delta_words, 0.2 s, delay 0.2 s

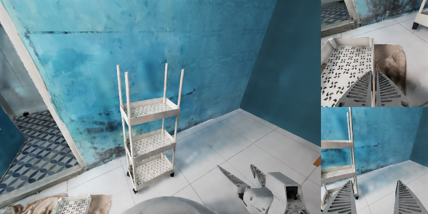R 276 454 298, -3 38 93, 100 1 3, 118. L -451 932 274, -16 72 68, 99 9 14, 10. Base. Camera 989, -1 52 86, 100 2 0

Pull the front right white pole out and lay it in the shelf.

R right 0 L right 2 away 2 tipaway 0 open 20 B500500500
